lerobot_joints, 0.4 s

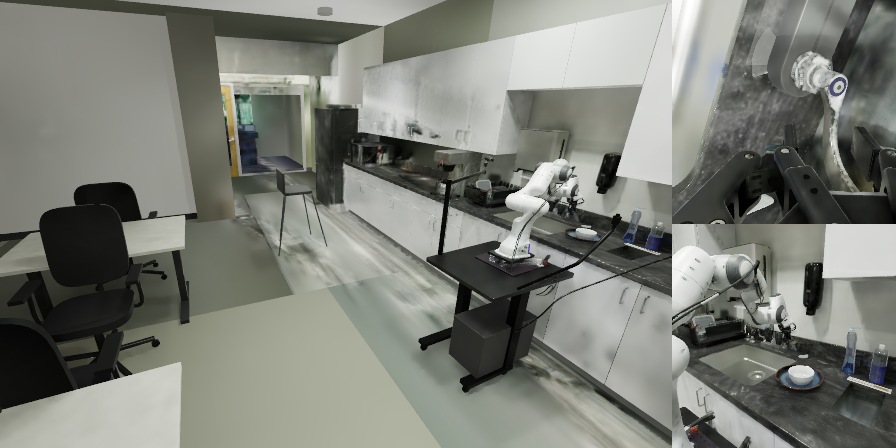R joints 8 42 1 -89 -9 156 89, 808 118 80, 45 1 -89, 86 26 43, 46. Camera -1986 -1243 895, 42 84 -35, 90 -45 0
{"j1.pos": 8.0, "j2.pos": 41.7, "j3.pos": 0.9, "j4.pos": -88.8, "j5.pos": -8.5, "j6.pos": 156.4, "j7.pos": 89.4, "grip.pos": 52}

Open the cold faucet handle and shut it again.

{"j1.pos": 7.8, "j2.pos": 46.1, "j3.pos": 0.9, "j4.pos": -84.4, "j5.pos": -8.5, "j6.pos": 157.9, "j7.pos": 89.2, "grip.pos": 52}
